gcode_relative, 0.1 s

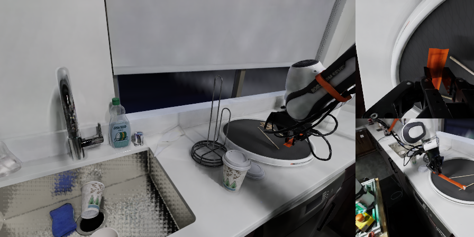R 532 -139 95, 8 -34 -94, 96 27 -2, 20. Camera 135 556 462, 84 -36 -41, -37 -93 4

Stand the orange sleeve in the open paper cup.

G91 G1 X5.8 Y14.2 Z11.4 A4.8 B1.7 C0.9 S9.4
